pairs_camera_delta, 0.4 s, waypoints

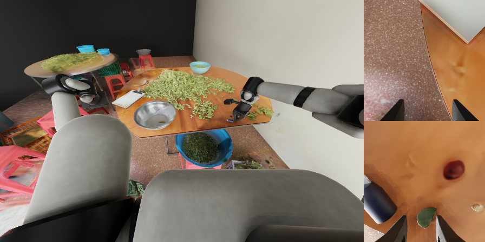R 344 -11 639, 0 69 72, 71 -51 49, 23. L -430 -93 561, -21 10 97, 94 -25 23, 37. Base. Camera 468, 0 -70 -72

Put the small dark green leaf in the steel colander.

R: position x=+0 y=-2 z=+1 rotation rx=+0.6 ry=+0.2 rz=+0.1 grip=+1 | L: position x=+0 y=+0 z=+0 rotation rx=+0.3 ry=+0.4 rz=+0.3 grip=-1 | base forward=+0 left=+0 turn_left=-0.1
